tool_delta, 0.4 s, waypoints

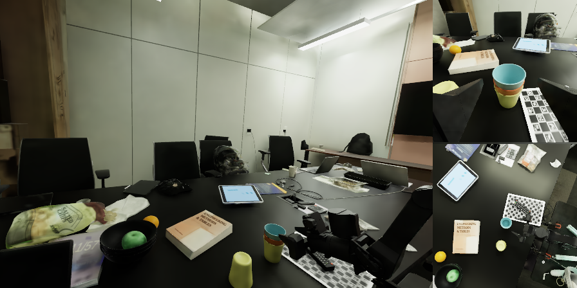R 280 373 567, -50 29 82, 85 -1 52, 86. Camera 518, 1 13 99, 100 -6 0

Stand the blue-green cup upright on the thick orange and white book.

R493500563500500500501
